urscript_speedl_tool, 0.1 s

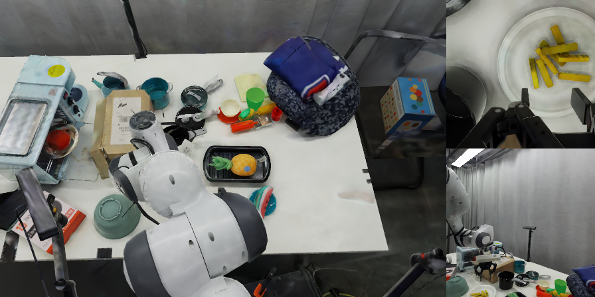R -205 1033 431, 0 100 -1, -43 -1 -90, 51. Camera 1136, 0 89 45, 100 0 0

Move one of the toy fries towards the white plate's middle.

speedl(in_tool([0.013, 0.002, 0.025, 0.01, 0.00, 0.73]), a=5)
rq_move(136)
